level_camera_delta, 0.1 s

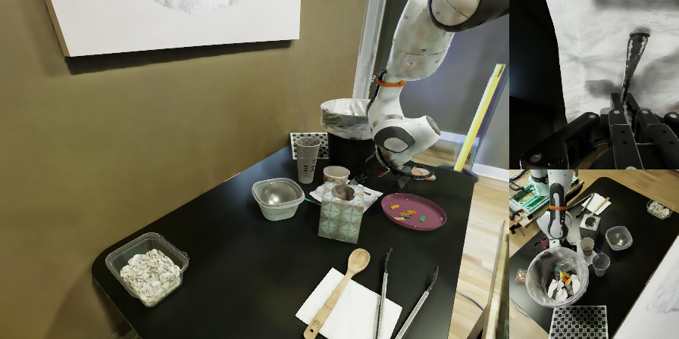R 349 521 846, -44 80 42, -69 0 -72, 5. Camera 545, -2 46 89, 100 3 0

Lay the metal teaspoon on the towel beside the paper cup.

R501498501501500500496
